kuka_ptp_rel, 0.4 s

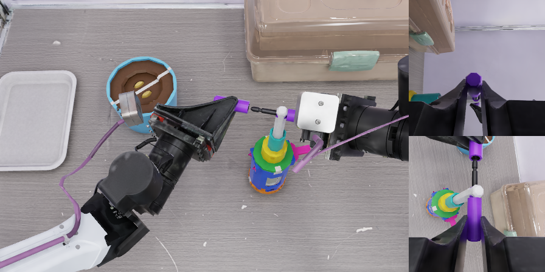R joints 23 69 74 -41 -31 -55, 291 -115 294, 43 75 -50, 85 -17 49, 18. L joints -45 81 37 49 -17 -89, 322 4 279, 88 -47 9, -7 6 100, 18. Camera 0 8 856, 42 4 -90, 2 -100 -4

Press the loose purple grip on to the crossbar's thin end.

R: GRIP(4.7)
L: PTP_REL {A1 -1.37, A2 0.64, A3 0.68, A4 -0.03, A5 -1.29, A6 0.14}
L: GRIP(3.2)
